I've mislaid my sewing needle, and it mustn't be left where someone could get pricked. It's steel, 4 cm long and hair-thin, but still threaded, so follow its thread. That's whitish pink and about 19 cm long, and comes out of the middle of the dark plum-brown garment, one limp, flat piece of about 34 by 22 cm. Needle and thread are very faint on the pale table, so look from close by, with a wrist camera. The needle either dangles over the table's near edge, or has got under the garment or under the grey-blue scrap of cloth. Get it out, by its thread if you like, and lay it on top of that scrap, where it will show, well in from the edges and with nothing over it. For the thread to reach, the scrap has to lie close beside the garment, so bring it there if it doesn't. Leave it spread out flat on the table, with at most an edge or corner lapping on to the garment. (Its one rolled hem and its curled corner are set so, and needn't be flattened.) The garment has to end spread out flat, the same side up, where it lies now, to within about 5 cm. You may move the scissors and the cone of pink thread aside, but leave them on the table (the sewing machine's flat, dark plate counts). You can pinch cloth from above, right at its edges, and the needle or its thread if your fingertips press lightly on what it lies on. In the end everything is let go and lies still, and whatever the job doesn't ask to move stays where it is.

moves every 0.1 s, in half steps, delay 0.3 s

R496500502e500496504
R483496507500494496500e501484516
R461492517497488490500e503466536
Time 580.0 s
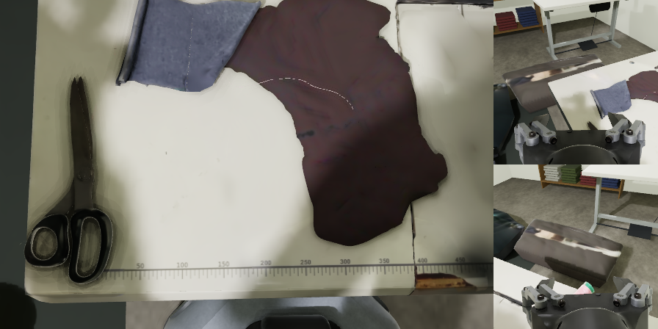C577 R661629350467560573591501541090e693583206 L446628289534558574591500459090e446595147

R440490525497482486500e503448556
R418494529495478482500e500438572
R396502531492472481500e491428589
R376506528492468479500e483420604
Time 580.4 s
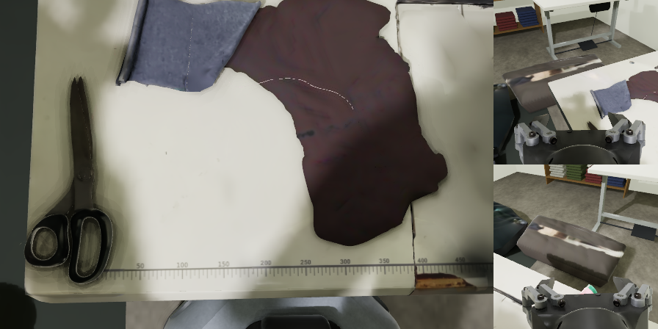C577 R654628353465563569588496547090e693577213 L446628289534558574591500459090e446595147

R356516524492464479500e469422615
R336534512490460479500e454426626
R317546499488458479500e437432634
R308556484486456479500e421440637
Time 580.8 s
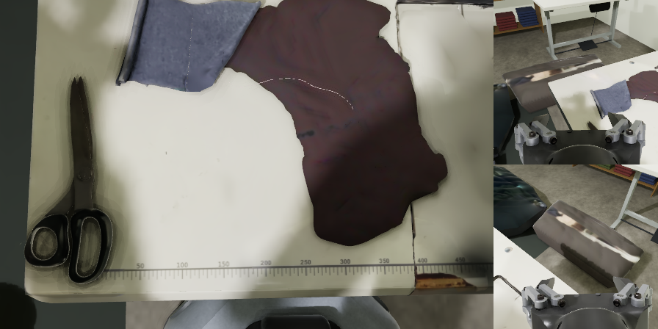C577 R630629359461572558574487566090e688563233 L446628289534558574591500459090e446595147

R300566464486454481500e407452636
R299574445487452483500e394466629
R303582424487454485500e386478620
R313584405485456487500e381490608
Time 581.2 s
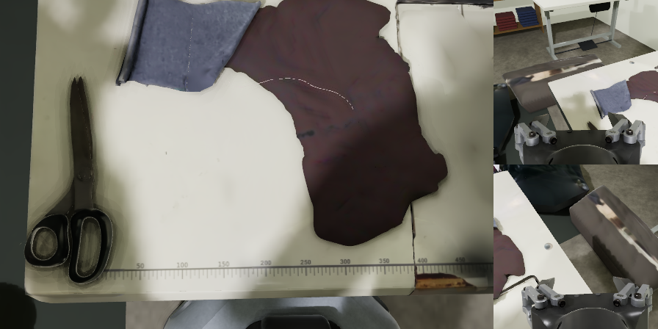C577 R596637358458581541552485584090e677551256 L446628289534558574591500459090e446595147

R328582392485456489500e379500594
R344576385485460491500e382508580
R366568385485464493500e389514563
R389558393488470495500e402516548
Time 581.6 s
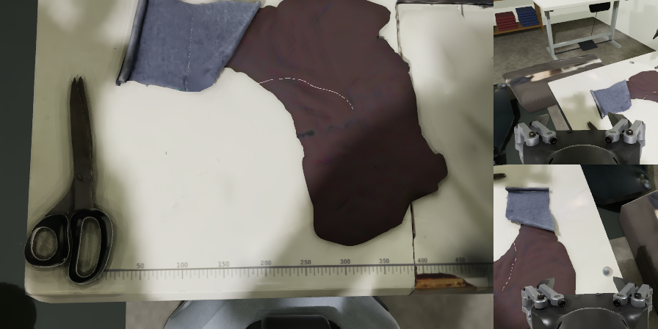C577 R557653342457588519521489597090e654547279 L446628289534558574591500459090e446595147

R414546409492476495500e421516535
R440534431494482497500e440512523
R464520457496488498500e465508513
R486508481e486504505
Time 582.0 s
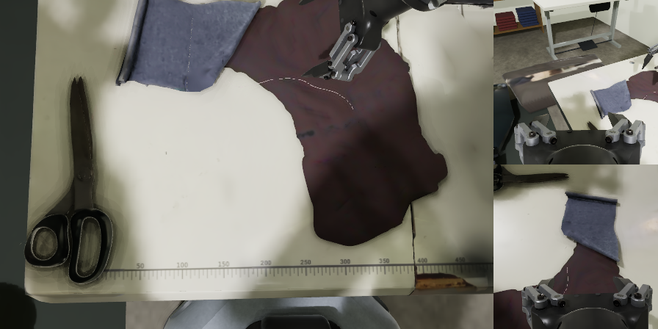C577 R531666320459591501497498600090e634548291 L446628289534558574591500459090e446595147

R498502496
hold
hold
hold
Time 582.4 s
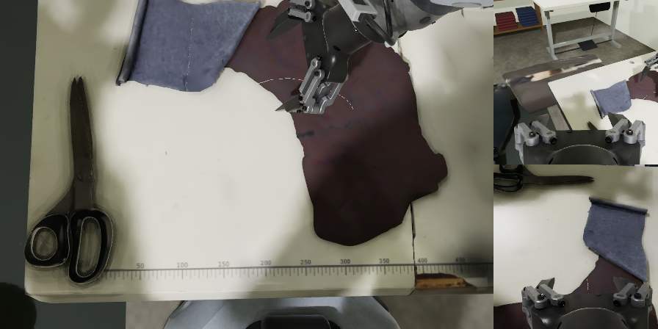C577 R525670313460592496490500599090e626550294 L446628289534558574591500459090e446595147

R498502500500500500495
R496504500500500500495
R490512501500500500482
R486516501500500500485
R482520501500500500472e473504508
R478520504500502500480e471506508
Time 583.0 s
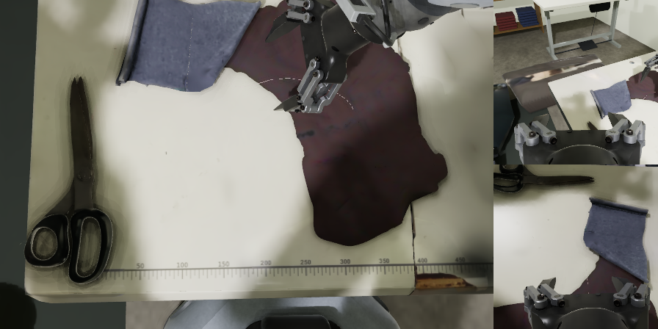C577 R525670313460592495490500599084e626550294 L446628289534558574591500459090e446595147

R482524505500502500469
R482524505500500500478
R484522503500500500472
R486520503500500500483
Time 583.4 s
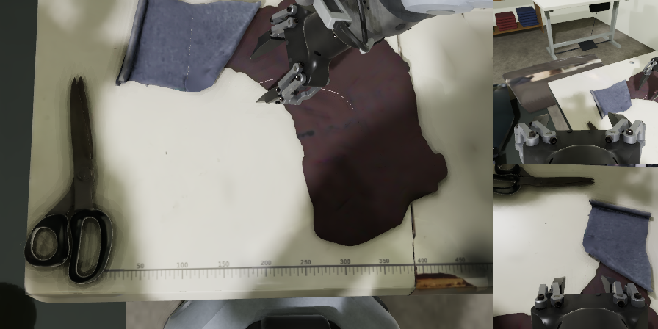C577 R520674313460591496490500599050e621553296 L446628289534558574591500459090e446595147

R490514503500500500485
R494510502500500500493
R498506502
R500504502
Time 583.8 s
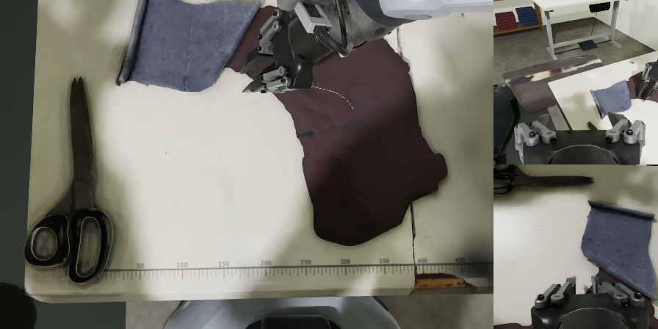C577 R517678313460591495490500599023e618555297 L446628289534558574591500459090e446595147

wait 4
R506506500
R508510499
R508508499
R506508500
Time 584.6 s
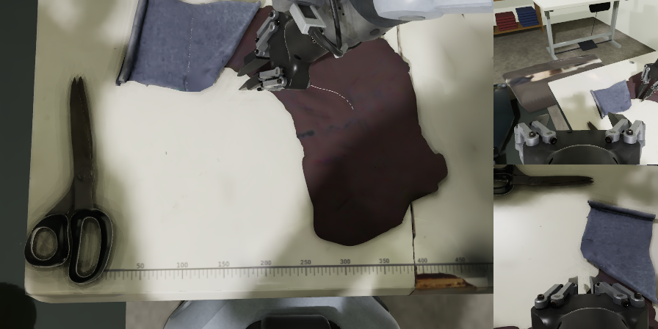C577 R517679313460591495490500599018e617556297 L446628289534558574591500459090e446595147

R506510500
R506510500
R504506500
R502504500
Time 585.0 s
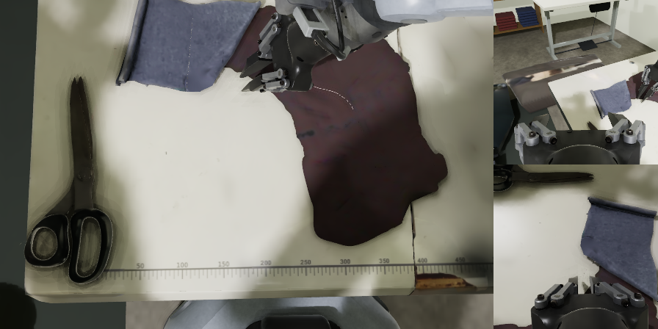C577 R518680313460591495489500599018e618557297 L446628289534558574591500459090e446595147

R502504500
R502506500e508514501
R500506502e508514501
R500500500
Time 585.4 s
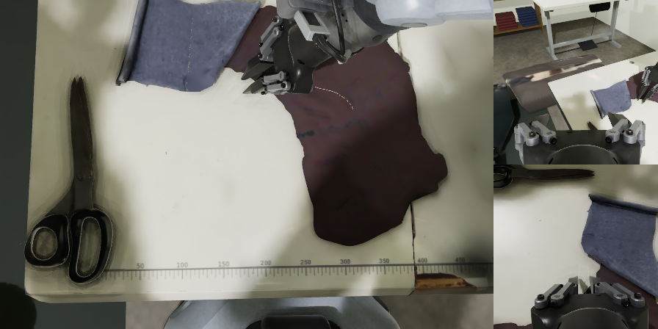C577 R518681313460591495489500599018e618558298 L446628289534558574591500459090e446595147

R500500500
hold
hold
R500502500500500500491
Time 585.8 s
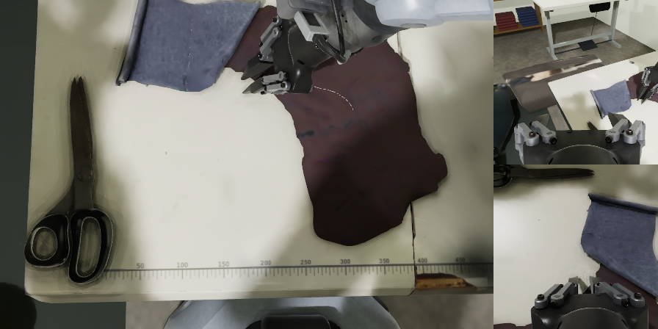C577 R518682313459591495490500599018e619559298 L446628289534558574591500459090e446595147

R500504500500500500491
R500506500500500500491
R500506502
R502506502500500500493
R502506502
R502506502
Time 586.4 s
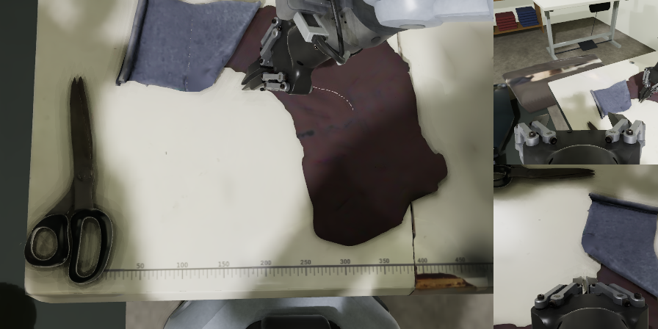C577 R518682313459591495489501599005e619560298 L446628289534558574591500459090e446595147

R504506502
R504506500
R504506500
R504506500
R504506500
R504506500
R504506500
R508494499
R512482501
R528470498502498498500
R538464497502496498499
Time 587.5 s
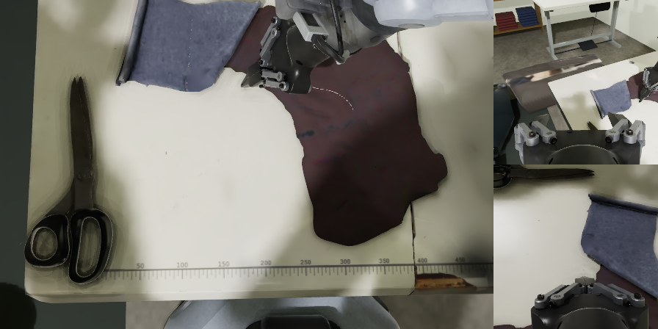C577 R518682313459591495489501599001e619559298 L446628289534558574591500459090e446595147

R546460492500494498500
R546460492500494498500
R535448491502492498500
R525438486502492498500
